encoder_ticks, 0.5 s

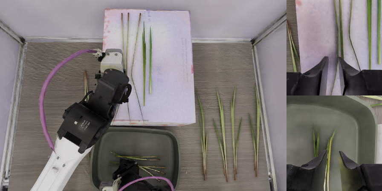R joints 66 92 46 9 2 -36, 190 70 78, 35 72 -60, 88 -2 48, 22. L joints -32 120 132 -60 -17 -24, 459 64 261, 70 -9 -71, -5 -100 8, 17. Camera 298 -5 851, 21 -2 -98, -1 -100 2
2801,3095,2566,2154,2076,1637,22,1689,3409,3549,1371,1859,1776,17

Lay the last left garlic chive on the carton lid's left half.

2882,2879,2457,2238,2233,1349,22,1761,3137,3275,1437,1901,1786,17
